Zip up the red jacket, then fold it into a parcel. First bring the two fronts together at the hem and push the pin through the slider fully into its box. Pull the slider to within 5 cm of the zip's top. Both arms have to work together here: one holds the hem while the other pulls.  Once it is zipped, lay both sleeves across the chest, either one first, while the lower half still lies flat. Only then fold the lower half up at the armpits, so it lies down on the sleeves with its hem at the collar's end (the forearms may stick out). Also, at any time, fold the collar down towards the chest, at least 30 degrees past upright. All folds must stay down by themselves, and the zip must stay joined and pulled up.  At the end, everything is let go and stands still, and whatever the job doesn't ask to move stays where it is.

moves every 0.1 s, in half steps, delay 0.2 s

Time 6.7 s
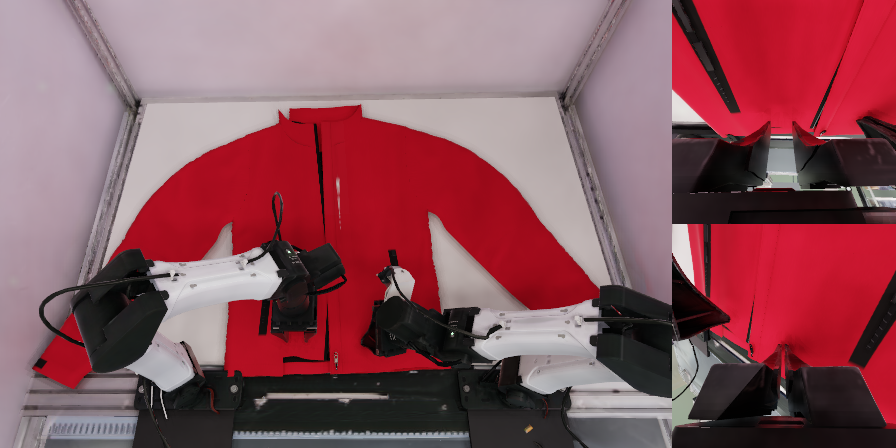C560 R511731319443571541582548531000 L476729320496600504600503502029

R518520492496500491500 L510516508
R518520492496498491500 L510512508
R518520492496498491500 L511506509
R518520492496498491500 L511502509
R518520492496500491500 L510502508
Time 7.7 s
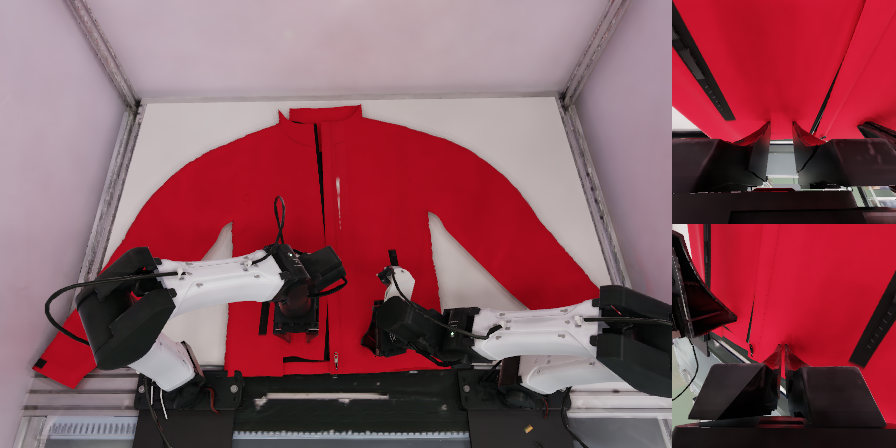C560 R511731319443571541582548531000 L477731321499600505600501501017

R518520492496500491500 L501500503500500500494
R518520492496500491500 L501500503500498500494
R518520492496500491500 L501500503500498500494
R518520492496498491500
R518520492496498491500
R518520492496500491500
R518520492496500491500
R518520492496500491500
R518520492496498491500
R518520492496498491500
R518520492496498491500
R518520492496500491500
R518520492496500491500
R518520492496500491500
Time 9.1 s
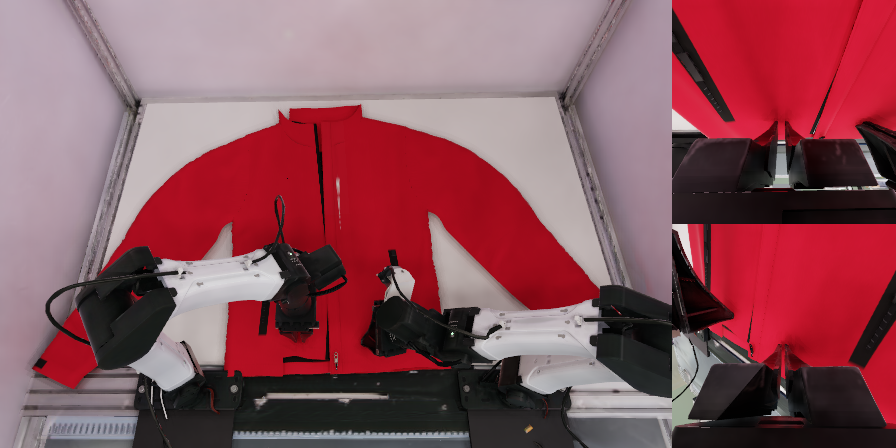C560 R511731319443571541582548531000 L477731321499600504600501501007

R518520492496500491500
R518520492496498491500
R518520492496498491500 L500496500502496501494
R518520492496498491500 L499492502502492501494
R518520492496500491500 L499492502502492501494
R518520492496500491500 L499492502502494501494
R518520492496500491500 L504492502
R518520492496498491500 L511492501
R518520492496498491500 L511492501
R518520492496498491500 L513492501
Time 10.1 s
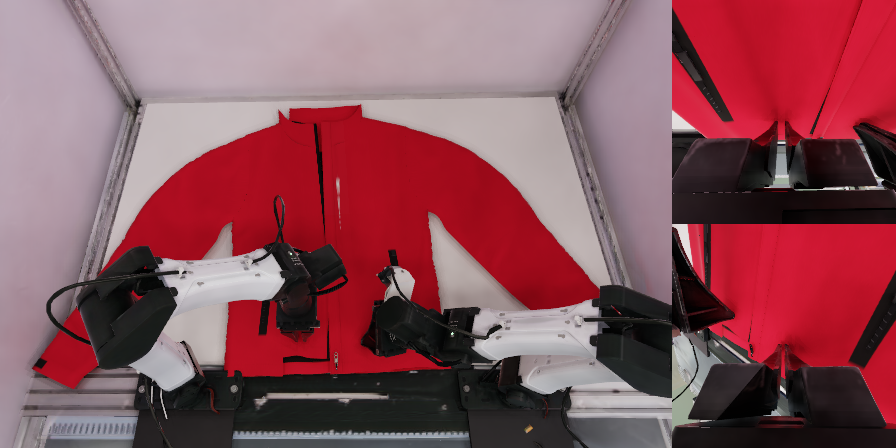C560 R511731319443571541582548531000 L478731321499600504600501503007

R518520492496500491500 L518492505
R518520492496500491500 L518492505
R518520492496500491500 L518492505
R518518492496498491500 L515492506505500496494
R518520492496498491500 L515498506505500496494
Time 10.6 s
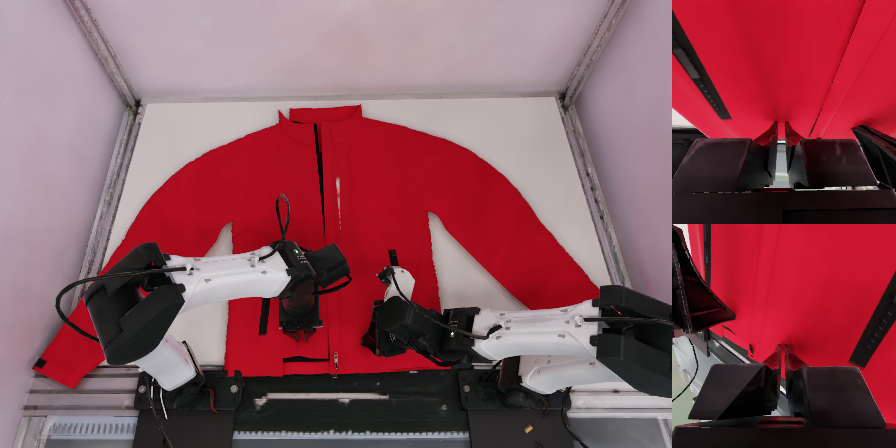C560 R511731319443571541582548531000 L479731321497600502600503505007

R518520492496498491500 L515502506505500496494
R518520492496500491500 L514502508505500496494
R518520492496500491500 L514502508507500495494
R518520492496500491500 L514502508507500495494
R518520492496498491500 L514502508507500495494
R518520492496498491500 L514502508507500495494
R518520492496498491500 L514502508507500495494
R518520492496500491500 L512502507506500497494
R518518492496500491500 L512502507506502497494
R518520492496500491500 L512502507506502497494
R518520492496498491500 L511502509506502497494
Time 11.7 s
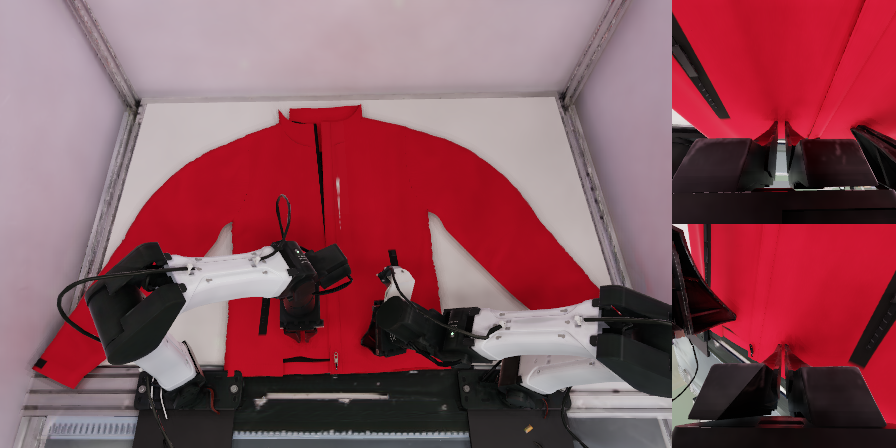C560 R511731319443571541582548531000 L479731321496600502600503506007

R518520492496498491500 L511502509506502497494
R518520492496498491500 L511502509506502497494
R518520492496500491500 L511502509506502497494
R518520492496500491500 L511502509506502497495
R518520492496500491500 L510502508506502497494
R518518492496498491500 L509502509506502497494
R518520492496498491500 L509502509506502497494
R518520492496500491500 L507498508506502497494
R518520492496500491500 L504494509506502497495
R518520492496500491500 L502492508506502497495
R518520492496498491500 L500488509506502497495
R518520492496498491500 L500488509506502497494
R518520492496498491500 L500488509506502497495
R518520492496500491500 L507488508506504497495
R518520492496500491500 L512488507506504497495
R518520492496500491500 L512488507505504496495
R518520492496500491500 L511488509506502497495
R518520492496498491500 L513488509506502497495
R518520492496498491500 L511494509505502496495
R518520492496498491500 L511500509505502496495
R518520492496500491500 L511502509505502496495
R518520492496500491500 L511502509505502496495
R518520492496500491500 L511502509505502496495
R518520492496498491500 L513502509505502496495
R518520492496498491500 L511502509505502496495
R518520492496498491500 L511502509505502496495
R518518492496500491500 L511502509505502496495
R518520492496500491500 L511502509505502496495
R518520492496500491500 L511502509505502496495
R518520492496498491500 L511502509
R518520492496498491500 L509502509
R518520492496498491500 L509502509
R518520492496500491500 L509502509
R518520492496500491500 L509502509
R518520492496500491500 L509502509
R518520492496498491500 L508502502
R518520492496498491500 L510502494
R518520492496498491500 L509500487
R518520492496500491500 L505500482
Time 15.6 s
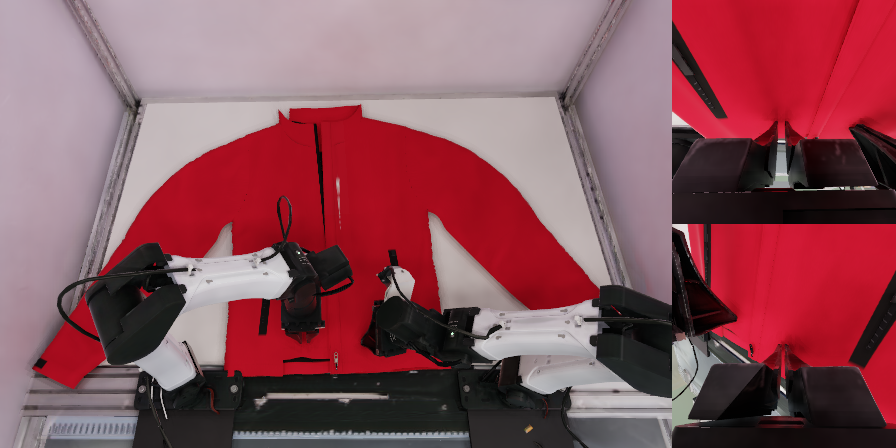C560 R511731319443571541582548531000 L480731320498600503600502505006

R518520492496500491500 L505498475
R518520492496500491500 L505498466
R518520492496498491500 L503498461496496495495
R518520492496498491500 L504498459496494495495
R518520492496500491500 L505498462494494494495
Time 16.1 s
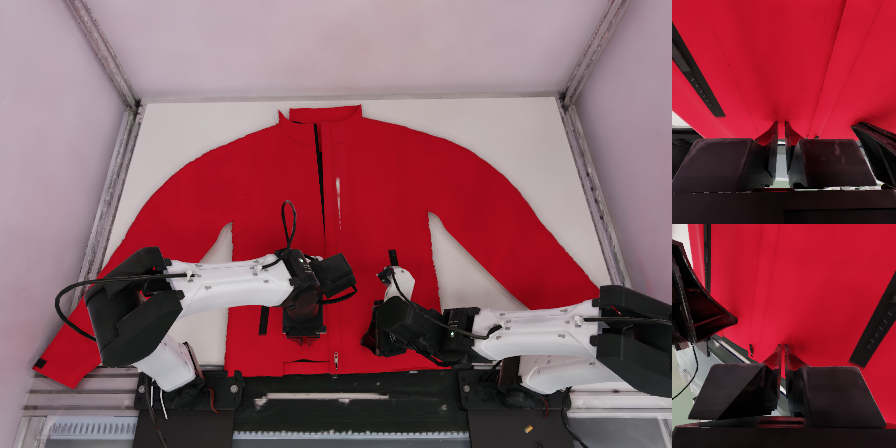C560 R511731319443571541582548531000 L480731318496600507600504503006

R518520492496500491500 L504498463493494496495
R518520492496500491500 L504498463491494495495
R518520492496498491500 L505498462491494495495
R518520492496498491500 L503498465491494495495
R518520492496498491500 L503498470491492495495
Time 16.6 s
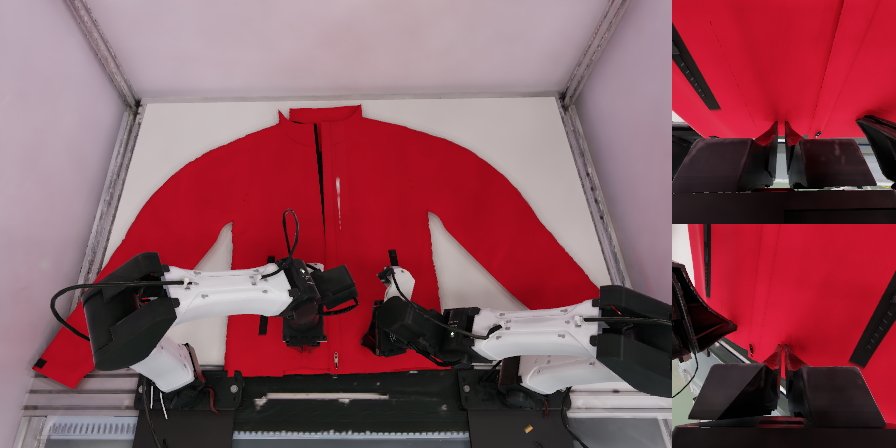C560 R511731319443571541582548531000 L480731315496600509600504502006

R518520492496500491500 L503498474491492495495
R518520492496500491500 L504498477491492495495
R518518492496500491500 L503498479491492495495
R518520492496498491500 L503498479491492495495
R518520492496498491500 L503498481491494495495
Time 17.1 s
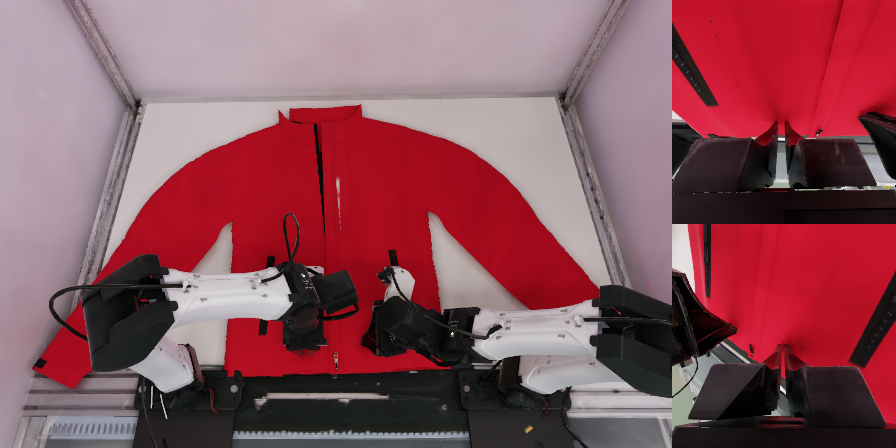C560 R511731319443571541582548531000 L480731314496600509600504502006

R518520492496498491500 L502498485491494495495
R518520492496500491500 L502498488493496496495
R518520492496500491500 L502498488493496496495
R518520492496500491500 L502498492494498499495
R518520492496498491500 L502498492
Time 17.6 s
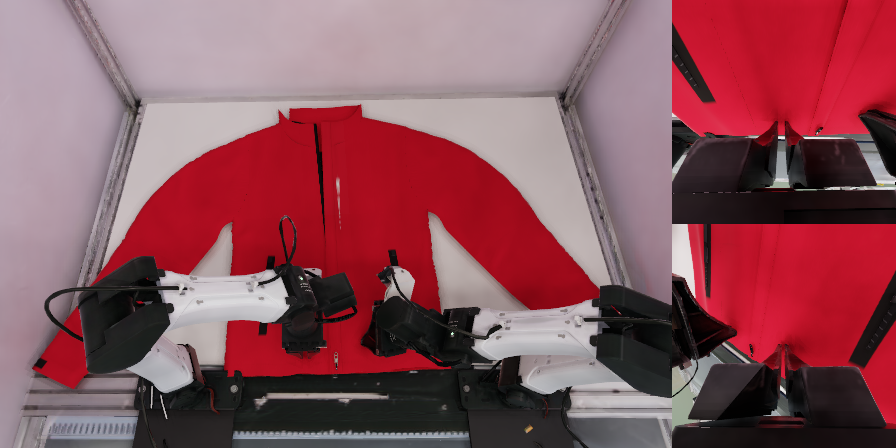C560 R511731319443571541582548531000 L481731313497600508600502505006

R518520492496498491500 L501498494
R518520492496500491500 L501498494
R518520492496500491500 L501498494
R518520492496500491500 L501498494
R518520492496498491500 L501498494
R518520492496498491500 L501498494
R518520492496500491500 L501498494
R518520492496500491500 L501498494
R518520492496500491500 L501498494496500500521
R518520492496498491500 L501498494496500500521
R518520492496498491500 L501498494496502500518
R518520492496498491500 L484500500501506507500
R518520492496500491500 L475500504505508512500
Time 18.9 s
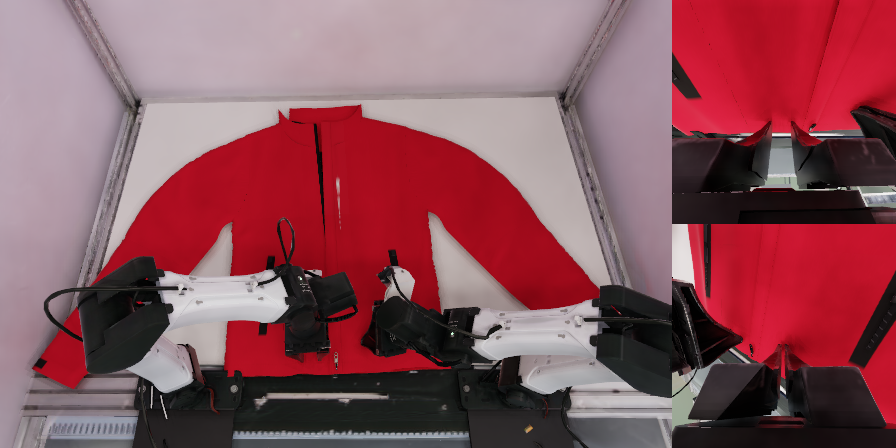C560 R511731319443571541582548531000 L484731311503600503600496509026

R518520492496500491500 L474502506504508514500
R518520492496500491500 L474502506505508512500
R518520492496498491500 L478500506506506510500
R518520492496498491500 L486500508505504507500
R518520492496498491500 L493466505
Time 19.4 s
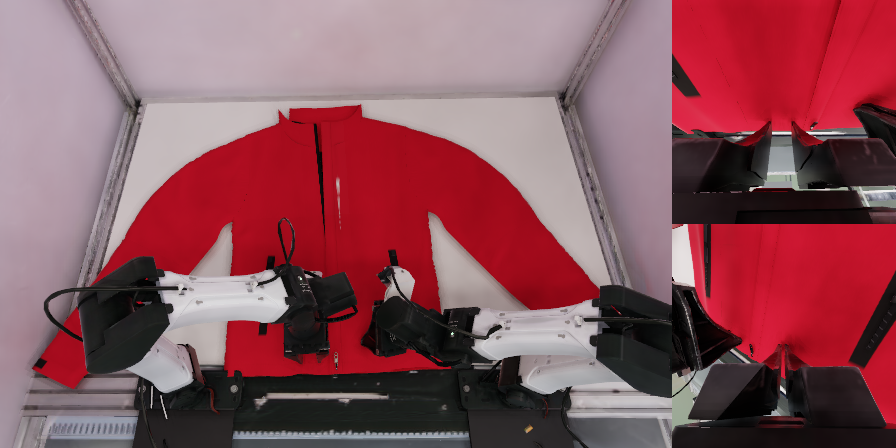C560 R511731319443571541582548531000 L482731311500600503600500507026

R518520492496500491500 L498432504
R518520492496500491500 L505434503
R518520492496500491500 L505450503
R518520492496498491500 L507478495515496494500
R518520492496498491500 L516490488528494490500
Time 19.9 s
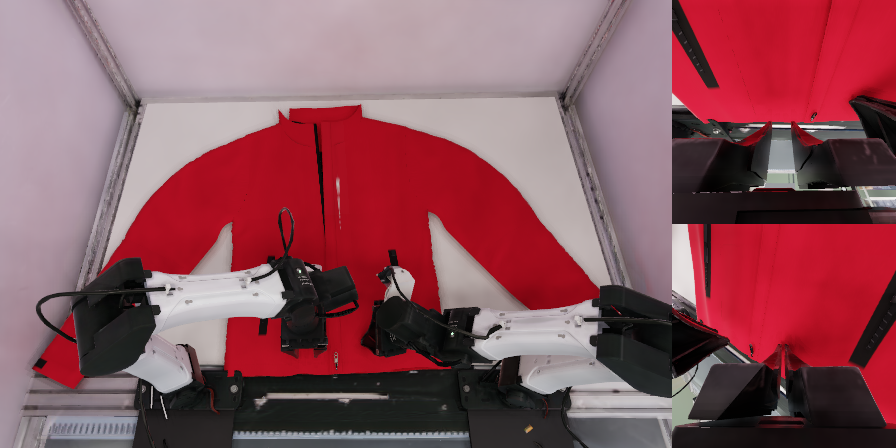C560 R511731319443571541582548531000 L482723312499600506600500505026

R518520492496498491500 L532488488542492482500
R518520492496500491500 L537490491548486476500
R518520492496500491500 L539494499550480475505
R518520492496500491500 L541498504551478473505
R518520492496498491500 L542496507549478472506
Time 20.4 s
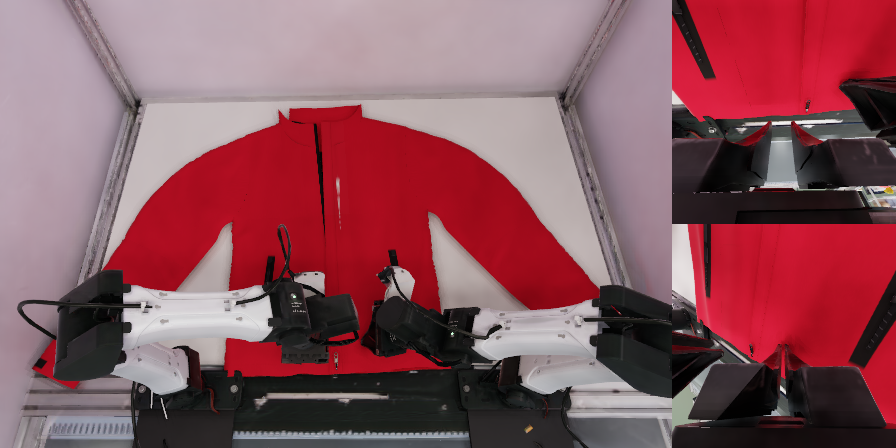C560 R511731319443571541582548531000 L484721307504597526600495502027

R518518492496498491500 L538494510547478473500
R518520492496500491500 L534492512541480475500
R518520492496500491500 L525496514529482480500
R518520492496500491500 L523500513526484482500
R518520492496498491500 L522500510526484482500
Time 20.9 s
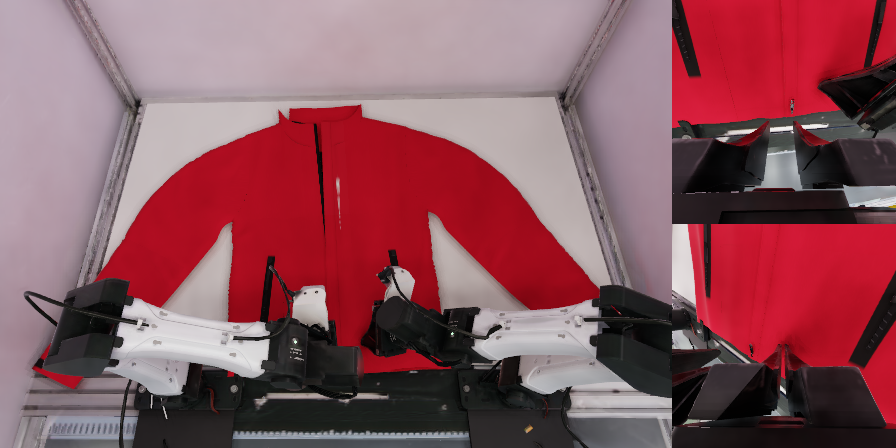C560 R511731319443571541582548531000 L490720306513586549599484503032

R518520492496498491500 L523502504529488484500
R518520492496498491500 L521500503528488483500
R518520492496500491500 L518498508522490485500
R518518492496500491500 L515496510515490485500
R518520492496500491500 L510496510509492489500
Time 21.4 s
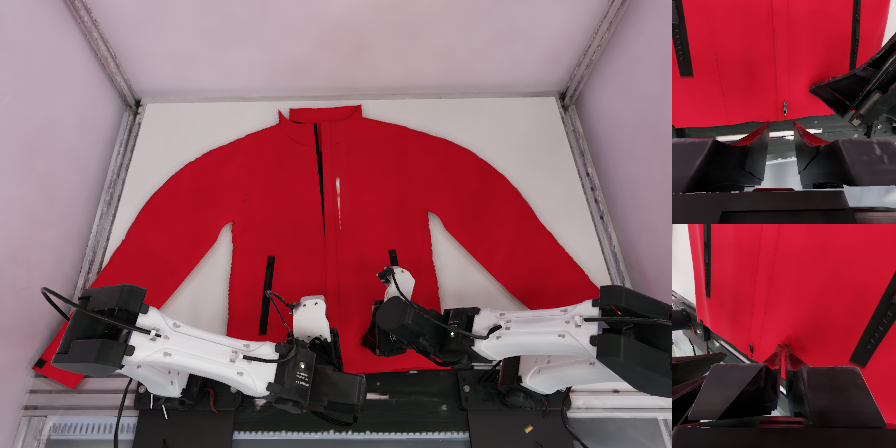C560 R511731319443571541582548531000 L492721305515578561598478504032

R518520492496498491500 L510500508506494489500
R518520492496498491500 L509500505505494491500
R518520492496498491500 L509500505504496493500
R518518492496500491500 L505502503503496495500
R518520492496500491500 L502504501
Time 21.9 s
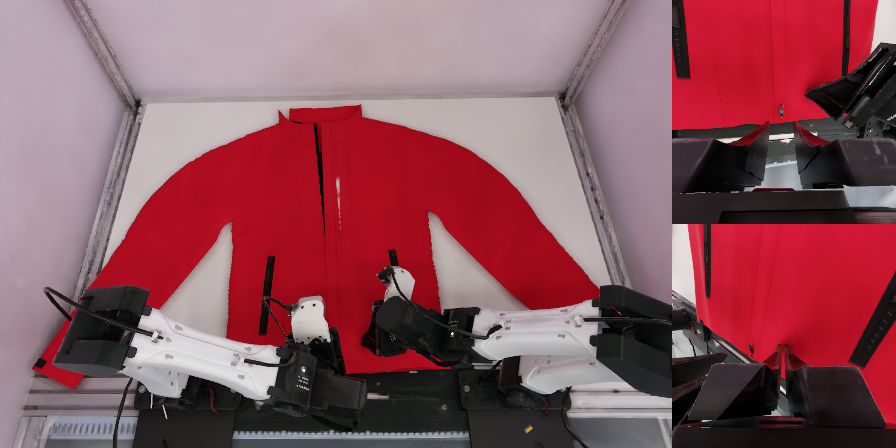C560 R511731319443571541582548531000 L493720306516576563596475506032

R518520492496500491500 L500504500
R518520492496498491500 L498504499
R518520492496498491500
R518518492496498491500
R518518492496500491500
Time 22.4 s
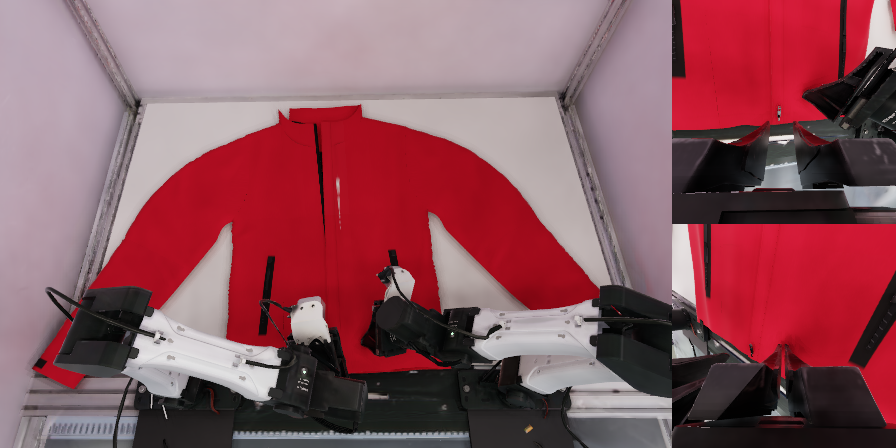C560 R511731319443571541582548531000 L494720307516575564596473507032

R518520492496500491500
R518520492496500491500 L500516512
R518520492496498491500 L504526523
R518520492496498491500 L505534528
R518518492496500491500 L509524525
R518520492496500491500 L512512516
R518520492496500491500 L511502509
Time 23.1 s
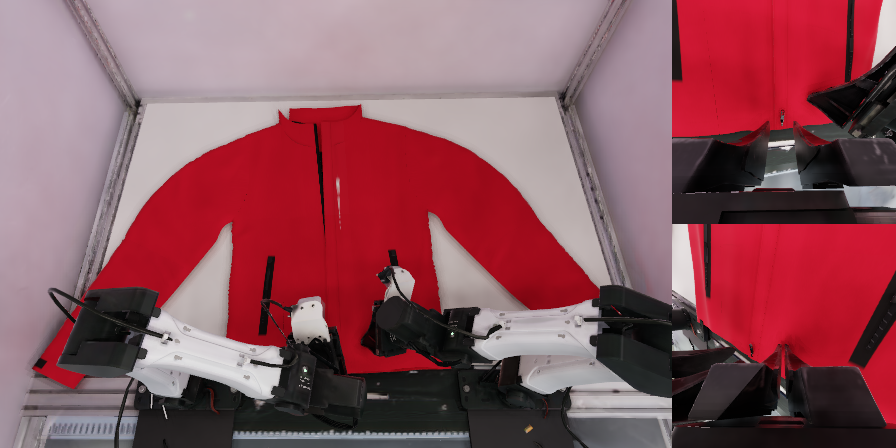C560 R511731319443571541582548531000 L493725309515575565596474507032

R518520492496498491500 L508508507
R518520492496498491500 L503516506
R518520492496498491500 L501522507
R518520492496500491500 L502522505
R518520492496500491500 L502514505
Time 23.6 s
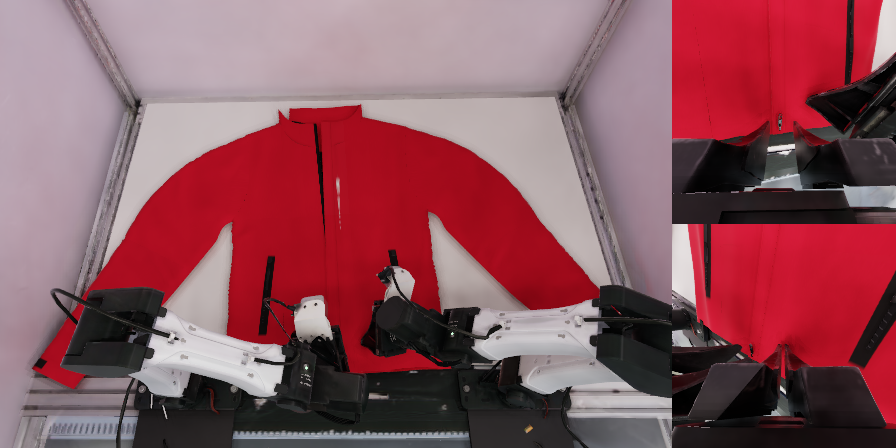C560 R511731319443571541582548531000 L494727309517575565596473506032

R518520492496500491500 L504512505
R518520492496498491500 L503514506
R518520492496498491500 L502516505
R518520492496498491500 L502512505
R518520492496500491500 L502506505
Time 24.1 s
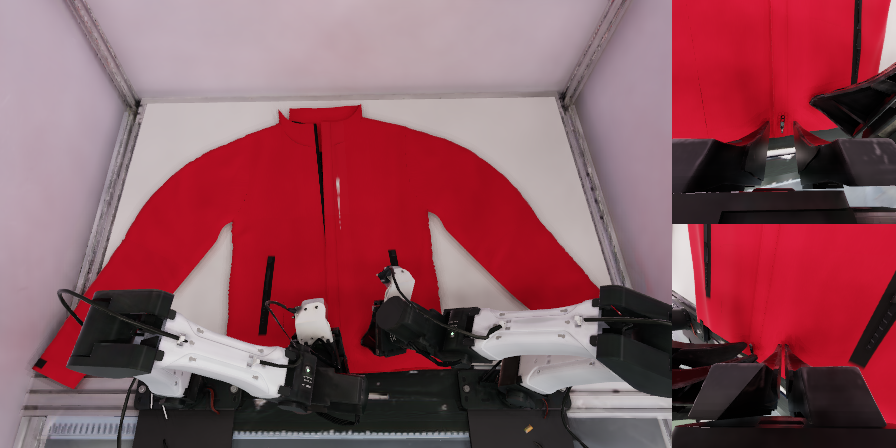C560 R511731319443571541582548531000 L494730309517574565596473506032

R518520492496500491500 L502502505
R518520492496500491500 L502502505
R518520492496498491500 L500502504
R518520492496498491500 L499502506
R518518492496498491500 L500502504499500502468
R518518492496500491500 L499502502499500502468
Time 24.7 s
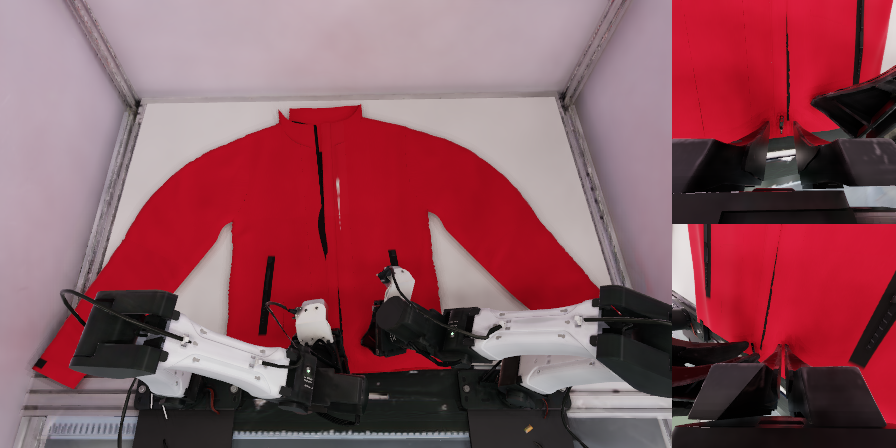C560 R511731319443571541582548531000 L495730310517574565596472506032

R518520492496500491500 L498502499499502502480
R518520492496500491500 L499502497497502501490
R518520492496498491500 L499502497497500501490
R518520492496498491500 L499502497498500499490
R518520492496500491500
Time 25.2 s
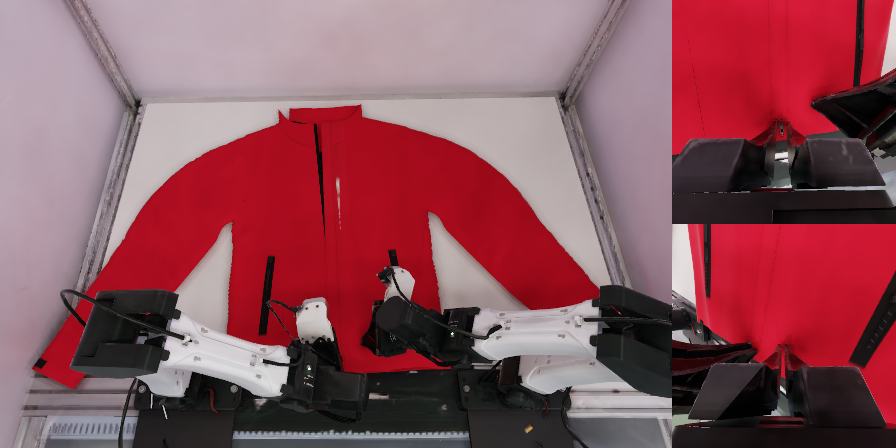C560 R511731319443571541582548531000 L495730310517574565596473506011

R518520492496500491500
R518520492496500491500
R518520492496498491500
R518520492496498491500
R518520492496498491500
R518520492496500491500
R518520492496500491500
R518520492496500491500
R518520492496498491500
R518520492496498491500
R518520492496498491500
R518520492496500491500
R518520492496500491500 L499498502
R518520492496500491500 L499498506
R518520492496498491500 L499494518
R518520492496498491500 L499492527
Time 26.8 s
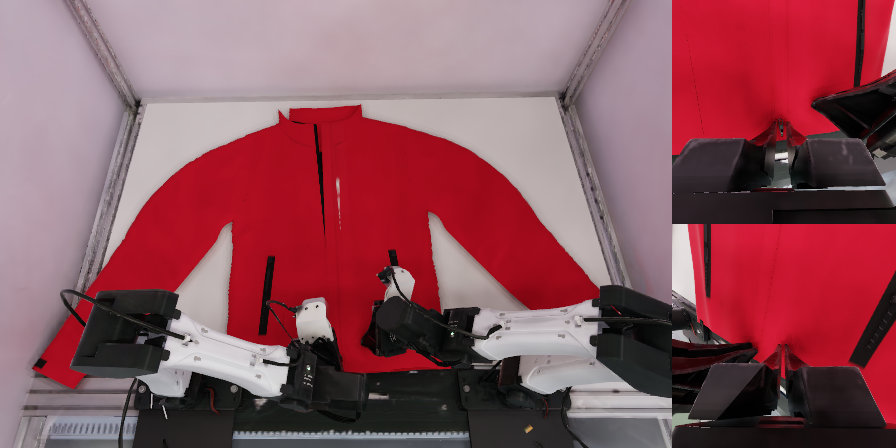C560 R511731319443571541582548531000 L495731310517575564596472507011

R518520492496498491500 L499488543
R518520492496500491500 L498484558505502503490
R518520492496500491500 L497486576507502504491
R518518492496500491500 L497488588510502503491
R518520492496498491500 L496490598511504504491
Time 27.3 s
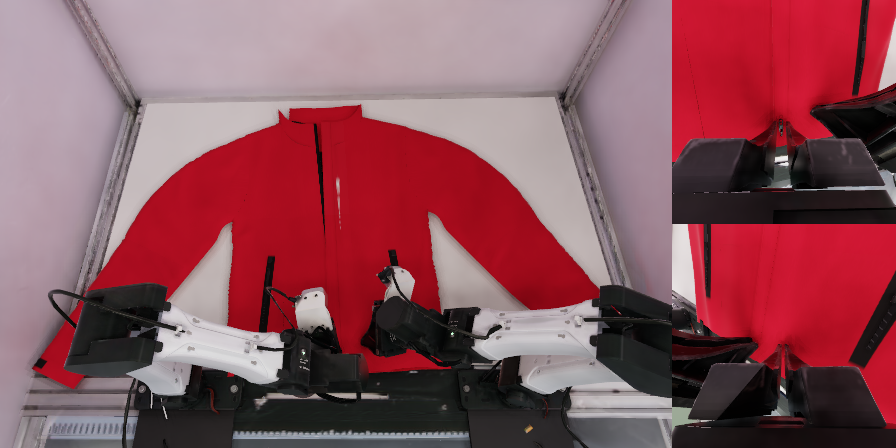C560 R511731319443571541582548531000 L494730316517578560595472509010

R518520492496498491500 L497490605513506505491
R518520492496498491500 L499490584513506505491
R518520492496498491500 L498490586513506505491
R518520492496498491500 L499490589511508504491
R518518492496500491500 L499492580511506504491
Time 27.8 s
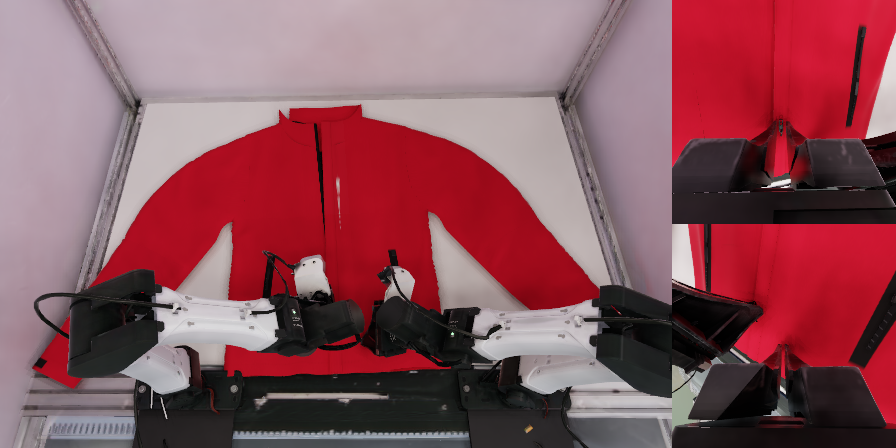C560 R511731319443571541582548531000 L494730330517578560595472510010

R518518492496498491500 L497494588511504504491
R518520492496498491500 L498496590512506507491
R518520492496500491500 L499494581512504507491
R518518492496498491500 L500490591513504505491
R518518492496498491500 L499486598512504507491
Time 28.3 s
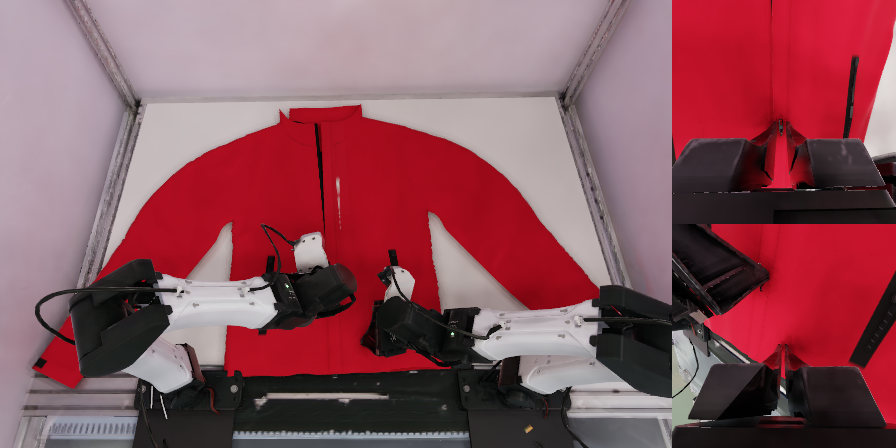C560 R511731319443571541582548531000 L493730342519578560595470509010

R518518492496500491500 L501486590512502507491
R518520492496498491500 L499484598512502507491
R518520492496498491500 L500484600512502507491
R518518492496498491500 L500484591513500505491
R518520492496498491500 L500482600513500505491
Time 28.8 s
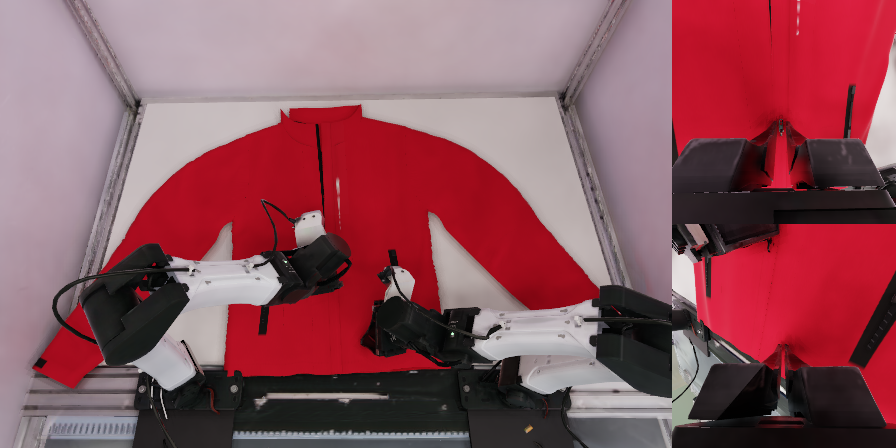C560 R511731319443571541582548531000 L492731355519579559595471508010

R518518492496498491500 L499482605514502503491
R518520492496498491500 L500482596514500503491
R518520492496498491500 L498480606517498502491
R518518492496498491500 L500480612519498503491
R518520492496498491500 L500478603520498502491
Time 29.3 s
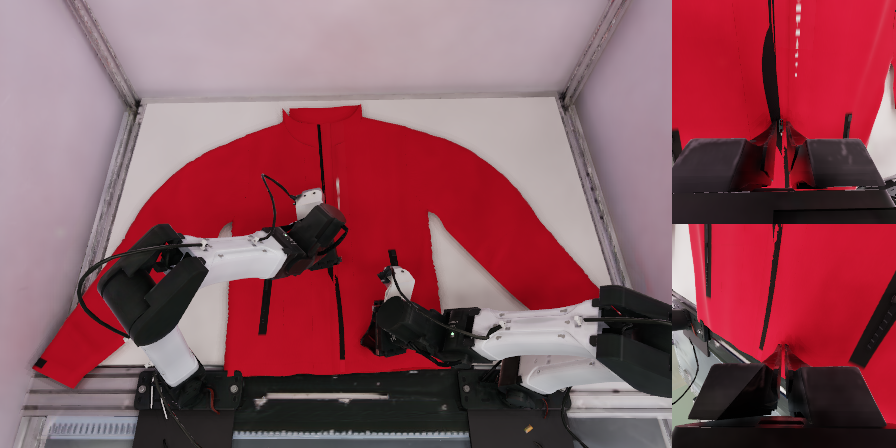C560 R511731319443571541582548531000 L492732367519579558596472508010

R518520492496498491500 L500476612524496502491
R518520492496498491500 L500476616529496502491
R518518492496498491500 L501476606526494503491
R518520492496498491500 L500476616529494502491
R518518492496498491500 L501478619530494500491
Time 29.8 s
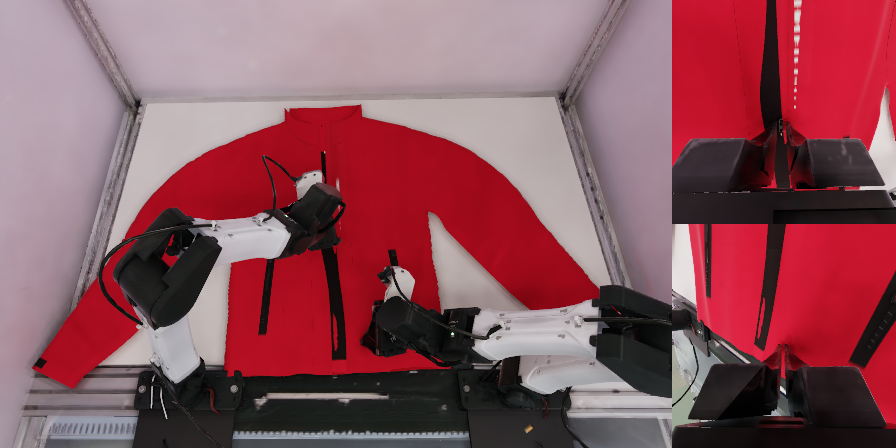C560 R511731319443571541582548531000 L491732381517577561596473507010

R518518492496498491500 L501478606529494502491
R518520492496498491500 L502478613530494500491
R518518492496498491500 L501478615529494502491
R518520492496498491500 L502480604527494501491
R518518492496498491500 L501480610527494501491
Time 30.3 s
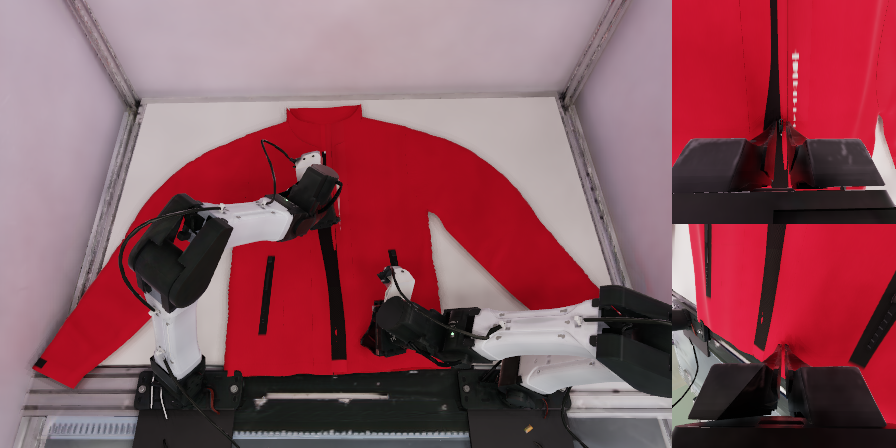C560 R511731319443571541582548531000 L491732393516573566596472507010

R518520492496498491500 L502482613529494502491
R518520492496498491500 L502482599527494501491
R518520492496498491500 L503482607527494501491
R518518492496498491500 L503484607527494501491
R518518492496498491500 L504484596524496502491
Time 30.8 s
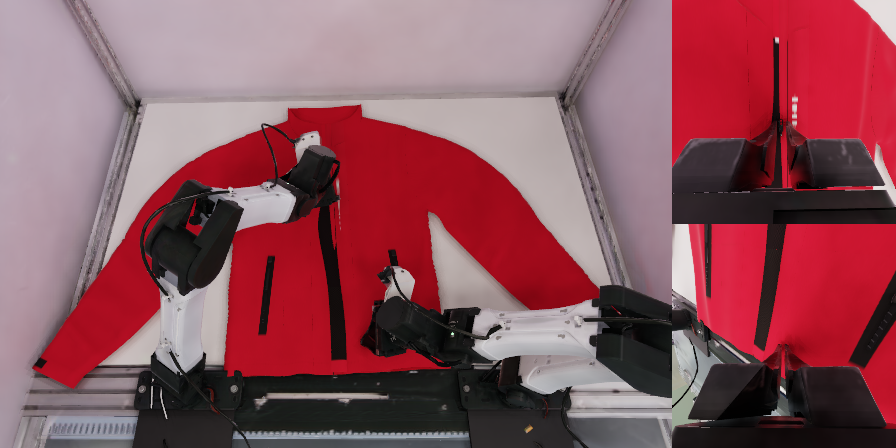C560 R511731319443571541582548531000 L490731408514567573596472507010

R518518492496498491500 L503486602525496500491
R518520492496498491500 L505486603525496500491
R518520492496498491500 L504486591523496499491
R518520492496498491500 L505488599523496499491
R518518492496498491500 L504490600523496499491
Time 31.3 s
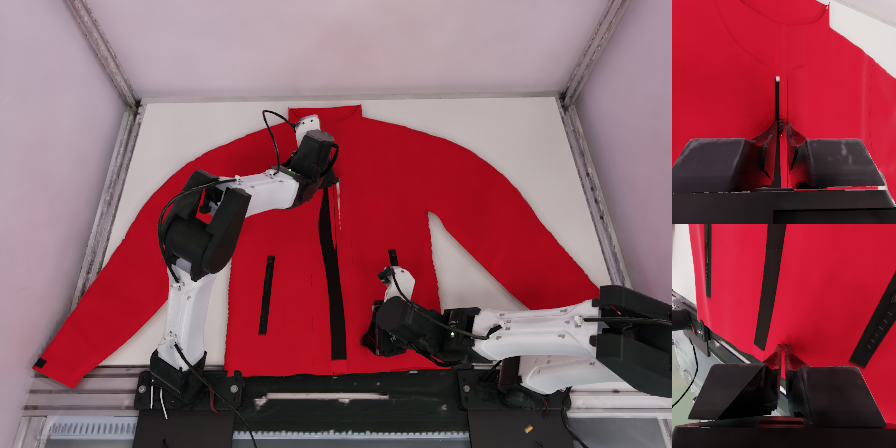C560 R511731319443571541582548531000 L489731423511561579596473507010

R518520492496498491500 L505490590521498500491
R518518492496498491500 L506490592523498499491
R518520492496498491500 L505492594522498501491
R518518492496498491500 L506492585521498500491
R518520492496498491500 L506492585521498500491
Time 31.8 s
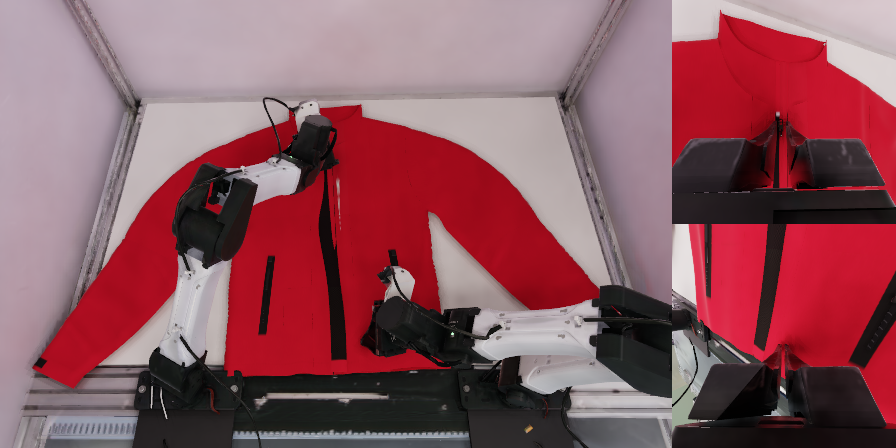C560 R511731319443571541582548531000 L488731437509555583596473507010

R518520492495498488500 L505494574518498501491
R518520492495498488500 L504494575518498501491
R519518490495498488500 L501496564516498500491
R519518490495498488500 L500498555512498500491
R519518490495498488500 L499498547509500500491
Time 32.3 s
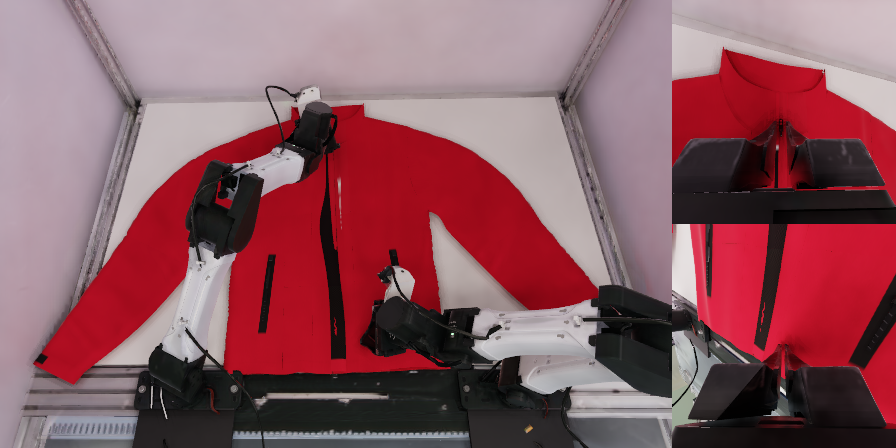C560 R511731319442570541582548531000 L489731449509549587596471507010

R519518490495498488500 L501498544508500502491
R518516492496498491500 L499498538506500501491
R518516492496500491500 L499498536506500501491
R518516492496500491500 L499498536506500501491
R518516492496500491500 L499498536506500501491
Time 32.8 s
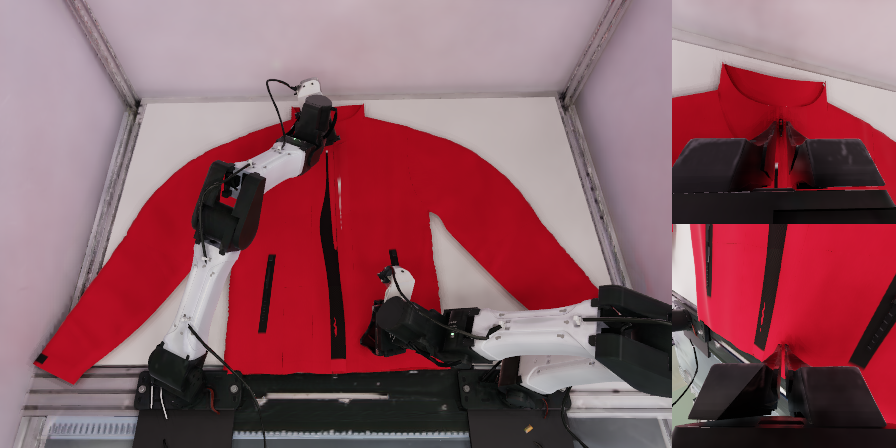C560 R511731319442570541582548531000 L489731454508548588596472507010

R517516494496500491500 L500498534507500499491
R517516494496498491500 L498500529507500499491
R517516494496498491500 L499500522507500499491
R516516491496498491500 L500500521506500501491
R518516492496498491500 L498498520506500501491
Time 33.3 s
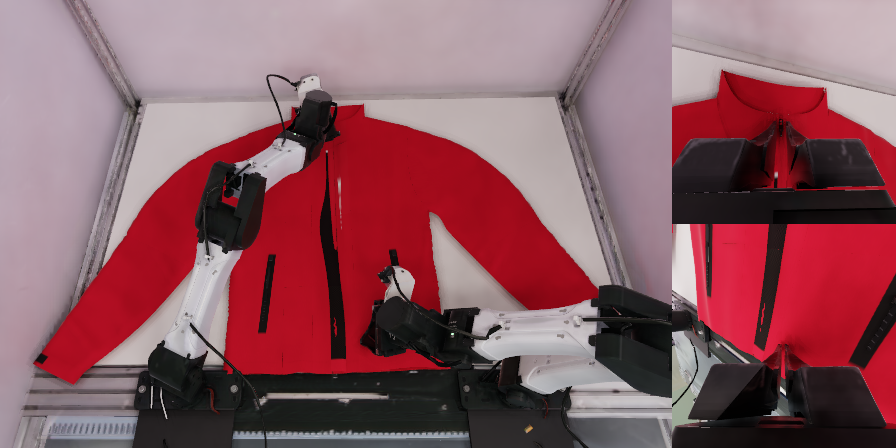C560 R511731319442570541582548531000 L489731457507548588596472507010

R517516494496498491500 L499500518506500501491
R517516494496498491500 L499498518509500500491
R517516494496498491500 L500498516507500499491
R518516492496498491500 L499500513507500499491
R518516492496498491500 L500500509
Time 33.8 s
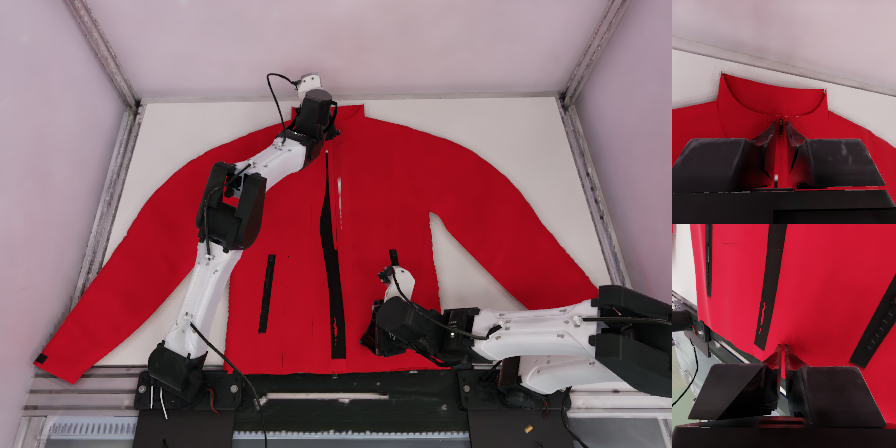C560 R511731319442570541582548531000 L488730458507547588596472507010

R516516493496498491500
R517516494496498491500
R517516494496498491500
R518516492496498491500
R517516494496498491500
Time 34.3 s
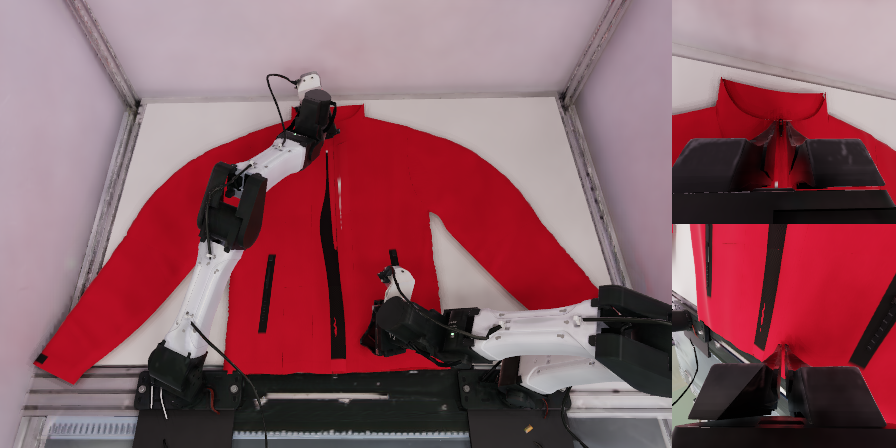C560 R511731319442570541582548531000 L488730459508545589596472506010

R517516494496498491500
R518516492496498491500 L501500498500500500519
R516516493496498491500 L501500498500500500519
R517516494496498491500 L501500498498500499517
R517516494496498491500 L499502497
R518516492496498491500 L497502496
R517516494496498491500 L497502496
R517516494496498491500 L499502497
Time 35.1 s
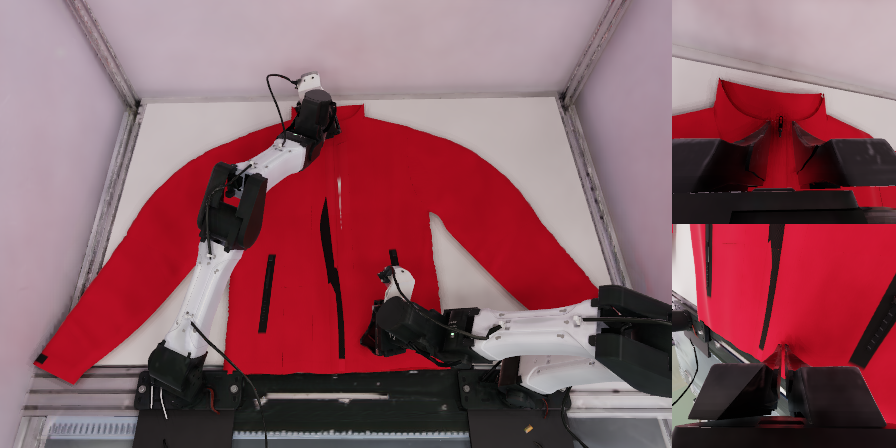C560 R511731319442570541582548531000 L489730459509544589596471505028

R516516493496498491500 L497502496
R517516494496498491500 L499502497
R518516492496498491500 L500484484
R518516492496498491500 L499466472
R517486494496498491500 L500454459
R517456494496498491500 L501444453
R516428493496498491500 L502432455
R505430498 L508418445505498498500
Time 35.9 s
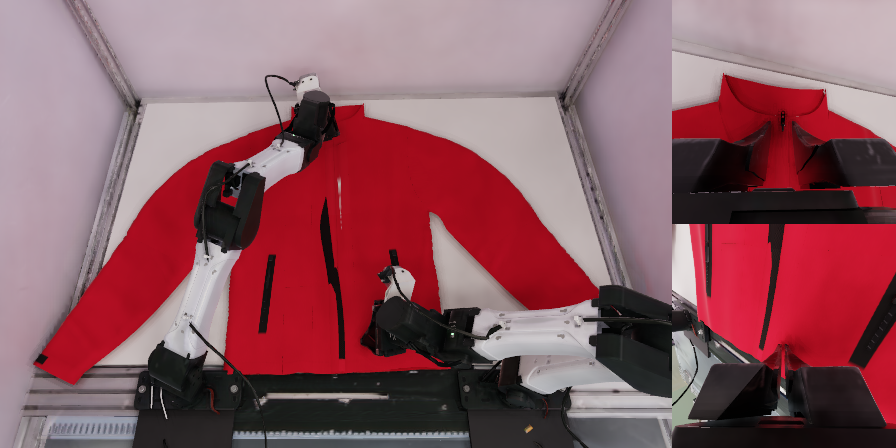C560 R512731318445573540583546531000 L487730455508548588596472507028

R483430511505502507500 L514404433510498499500
R465436517508502518500 L520392422514498496500
R454436521512502525500 L524396445517500494500
R462428548517500528514 L516398450518500492500
R476424573523498529509 L501400453520498493500
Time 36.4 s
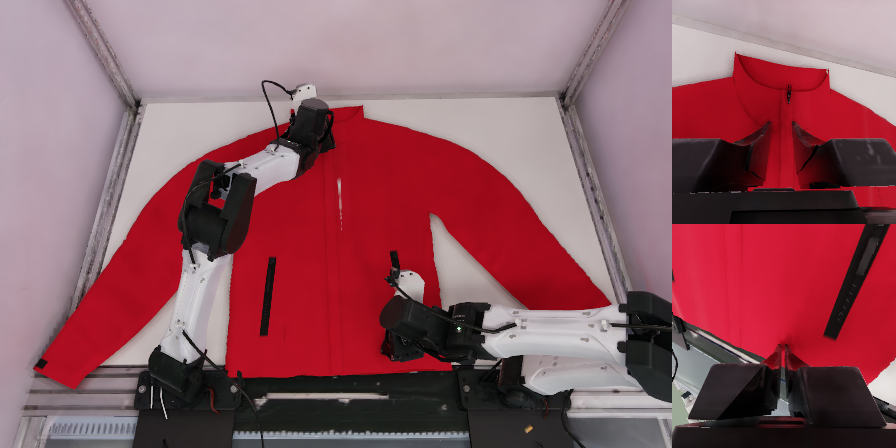C560 R521731315457583534589535529000 L486726441507553584597476507028

R495426591527496526508 L488402439520498493500
R496438578525496521500 L495400456521498491500
R506450572524490515506 L485400469524504493506
R515460572524488511507 L470410476523510495506
R528460586526488510505 L448430467519516499505
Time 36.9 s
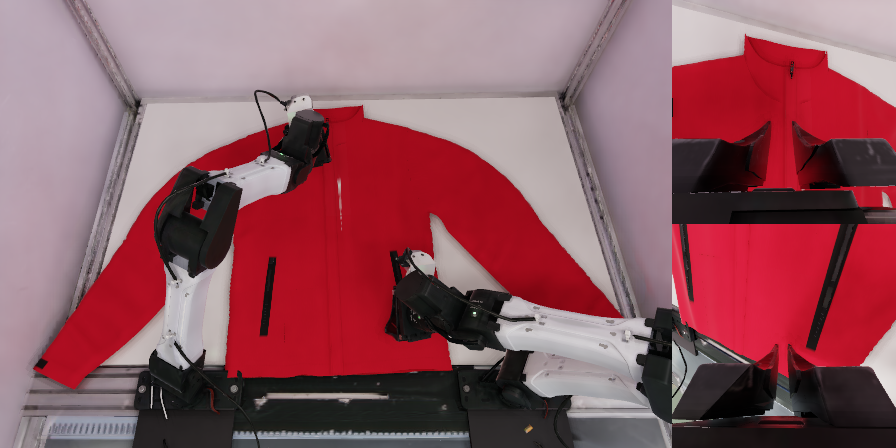C560 R524725325452579539587537531010 L483720429507553584597477507030

R518462571526488510500 L458434477519516499500
R519464570526486510508 L448432490521516500505
R521466573527484508508 L448434492522520498505
R531464588530486507506 L440442481520524502500
R519464577529488509500 L452442487521520500500
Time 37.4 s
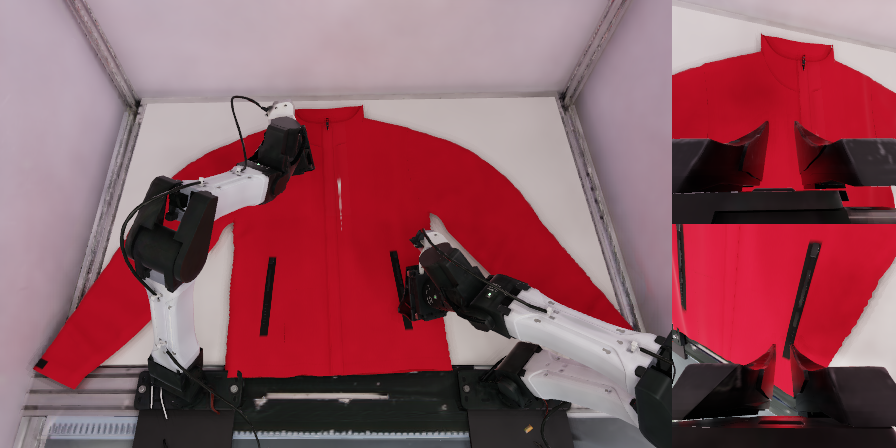C560 R533724336453577542587534535022 L472719421511555583598480501038

R516462579530484507508 L456438489521522500506
R517456589535484508508 L457440488522524501506
R528452607537486507505 L443446480520526502500
R515444602540488511500 L452446487520522502500
R511436609543484510508 L451446489521522503505
